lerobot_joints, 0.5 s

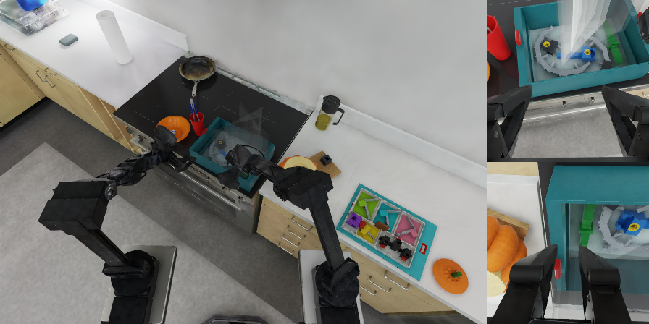R joints 38 39 -6 -20 54 -100, 431 -28 142, 24 -16 -96, 49 87 -3, 22. L joints 2 6 40 -92 34 123, 427 208 250, 61 -51 -60, -64 -77 0, 78. Camera -99 -23 1082, 51 2 -86, 5 -100 1
{"right_j1.pos": 38.2, "right_j2.pos": 38.9, "right_j3.pos": -6.5, "right_j4.pos": -20.3, "right_j5.pos": 53.5, "right_j6.pos": -100.4, "right_grip.pos": 29, "left_j1.pos": 2.4, "left_j2.pos": 6.5, "left_j3.pos": 40.0, "left_j4.pos": -92.5, "left_j5.pos": 33.8, "left_j6.pos": 123.4, "left_grip.pos": 100}

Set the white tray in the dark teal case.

{"right_j1.pos": 28.9, "right_j2.pos": 30.1, "right_j3.pos": 3.5, "right_j4.pos": -13.8, "right_j5.pos": 55.5, "right_j6.pos": -106.0, "right_grip.pos": 30, "left_j1.pos": 2.4, "left_j2.pos": 6.5, "left_j3.pos": 40.0, "left_j4.pos": -92.5, "left_j5.pos": 33.8, "left_j6.pos": 123.4, "left_grip.pos": 100}
